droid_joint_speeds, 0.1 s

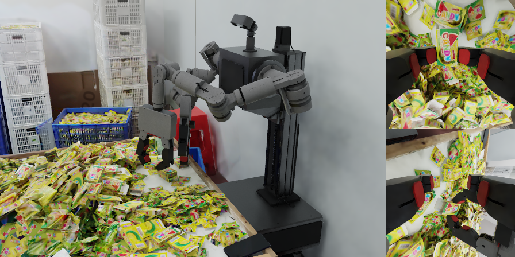R joints 144 -95 -132 -110 -134 -100 99, 373 96 130, 28 63 -72, 29 66 69, 106. L joints -158 -107 150 -53 -50 98 83, 507 87 99, 4 -9 -99, -57 82 -10, 23. Camera 903 1675 883, -32 -88 -34, -94 34 0

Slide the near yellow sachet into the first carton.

[-0.06, -0.40, -0.43, 0.30, -0.84, 0.16, 0.60, 0.00, 0.06, 0.06, -0.17, -0.01, 0.14, 0.05, 1.81, 0.87]
